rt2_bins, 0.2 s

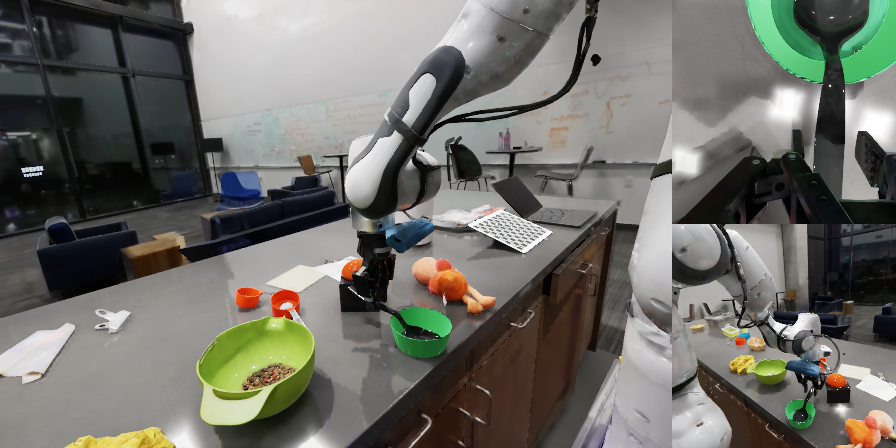R 450 2 67, 0 -1 -100, -20 98 -1, 43. Camera 10 467 413, 74 -62 -25, -65 -76 -7

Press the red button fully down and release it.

0 128 128 138 128 128 128 132
